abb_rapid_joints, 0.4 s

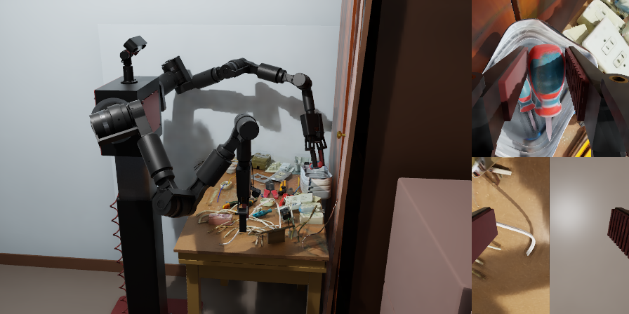R joints -70 61 126 -112 44 142 16, 443 -436 113, 1 0 -100, -1 -100 0, 86. L joints -28 88 -100 30 -26 61 33, 722 73 153, 19 -43 -88, -80 -59 12, 32. Camera 551 -1776 847, -10 93 -34, 99 10 0
T_ROB_R: MoveAbsJ [-69.9,60.8,126.1,-111.9,44.3,142.3,15.8], vmax, fine, tool0;
T_ROB_R: g_MoveTo 85.6;
T_ROB_L: MoveAbsJ [-28.1,87.8,-99.9,30.3,-26.1,61.0,33.3], vmax, fine, tool0;
T_ROB_L: g_MoveTo 31.5;

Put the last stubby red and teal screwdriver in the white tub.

T_ROB_L: MoveAbsJ [-24.7,88.6,-100.5,27.1,-25.2,60.9,33.6], vmax, fine, tool0;
T_ROB_L: g_MoveTo 0.0;
